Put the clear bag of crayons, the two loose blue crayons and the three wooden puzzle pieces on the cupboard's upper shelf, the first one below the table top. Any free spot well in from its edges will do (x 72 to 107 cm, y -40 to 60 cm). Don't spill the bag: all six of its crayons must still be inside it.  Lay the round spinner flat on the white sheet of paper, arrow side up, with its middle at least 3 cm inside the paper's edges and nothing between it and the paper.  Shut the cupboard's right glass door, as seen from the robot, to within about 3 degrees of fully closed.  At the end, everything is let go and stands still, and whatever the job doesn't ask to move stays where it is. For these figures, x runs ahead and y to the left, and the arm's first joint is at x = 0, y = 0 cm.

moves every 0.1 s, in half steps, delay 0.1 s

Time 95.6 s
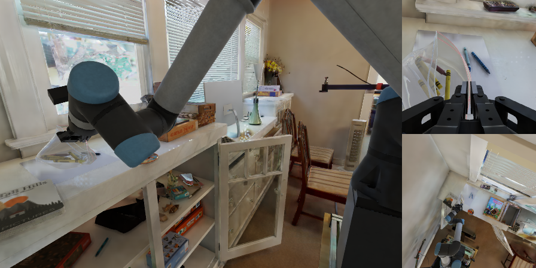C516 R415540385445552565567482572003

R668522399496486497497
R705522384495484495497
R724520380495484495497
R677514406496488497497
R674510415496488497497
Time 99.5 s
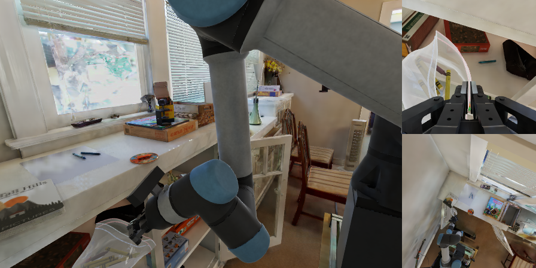C516 R454589353430562535532483593003

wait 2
R492504501
R472520504498496500497
R443544510498490500497
R407574516498482502497
R376604524499474504497
R353628533499468506497
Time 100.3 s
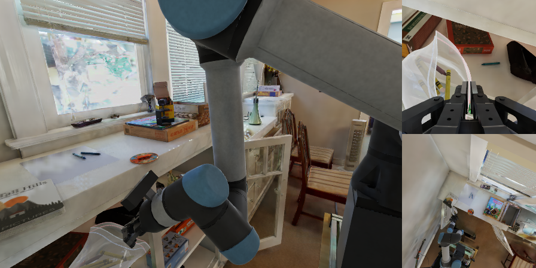C516 R447593354428562532529484595003

R338646541499462508497
R335658548499460510497
R342662553502458512497
R354660555504458514497
R372654555504458514497
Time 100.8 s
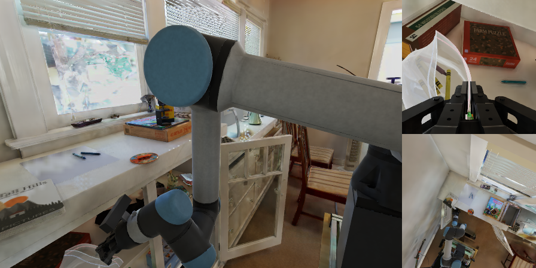C516 R424615360421559518511485598003

R394640552506460513497
R415622545506464513497
R438600538506472511497
R459572528503478510497
R476548517503486506497
